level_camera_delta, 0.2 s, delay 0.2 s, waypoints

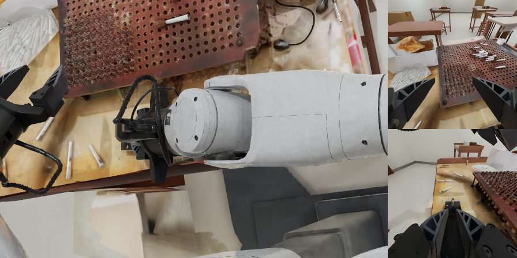R -452 665 61, -85 52 -1, -1 0 100, 17. L -577 564 166, 9 59 80, 99 0 -12, 90. Camera 709, -46 88 9, 89 47 0

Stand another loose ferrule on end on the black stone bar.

R560496509499510456510
